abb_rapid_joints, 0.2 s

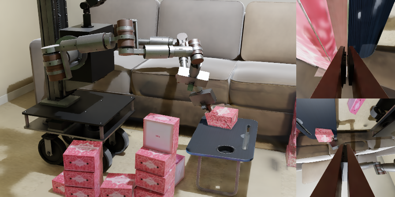R joints 11 80 -21 -34 -19 -77 -69, 570 -80 595, -24 71 -66, -97 -18 16, 0. L joints 1 69 37 -81 -65 65 10, 606 318 318, 38 32 -87, -92 17 -35, 3. Camera 944 -1739 1142, -32 88 -34, 94 34 0
T_ROB_R: MoveAbsJ [10.7,80.3,-20.9,-34.3,-19.1,-76.6,-69.0], vmax, fine, tool0;
T_ROB_R: g_MoveTo 0.0;
T_ROB_L: MoveAbsJ [1.0,68.6,37.1,-81.4,-65.5,65.4,9.5], vmax, fine, tool0;
T_ROB_L: g_MoveTo 3.1;

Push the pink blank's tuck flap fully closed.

T_ROB_R: MoveAbsJ [10.6,80.2,-21.1,-35.6,-19.1,-75.7,-69.0], vmax, fine, tool0;
T_ROB_L: MoveAbsJ [0.9,70.3,36.4,-76.4,-71.6,65.5,16.4], vmax, fine, tool0;
T_ROB_L: g_MoveTo 0.0;
